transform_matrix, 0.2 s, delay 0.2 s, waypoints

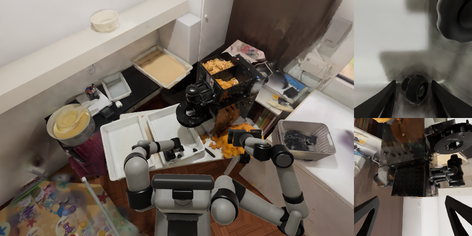R 279 -258 561, 77 -3 -63, 2 100 -2, 89. L 359 118 22, -9 23 -97, -92 -39 -1, 47. Camera -146 0 1324, 54 4 -84, 3 -100 -2
right matrix: -0.635 0.018 0.772 0.279 -0.008 1.000 -0.029 -0.258 -0.772 -0.025 -0.635 0.561; gripper: 0.089
left matrix: 0.378 -0.921 -0.092 0.359 -0.891 -0.389 0.234 0.118 -0.252 -0.007 -0.968 0.022; gripper: 0.047

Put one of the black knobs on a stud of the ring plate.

left matrix: 0.379 -0.920 -0.098 0.359 -0.888 -0.392 0.240 0.118 -0.259 -0.004 -0.966 0.018; gripper: 0.032
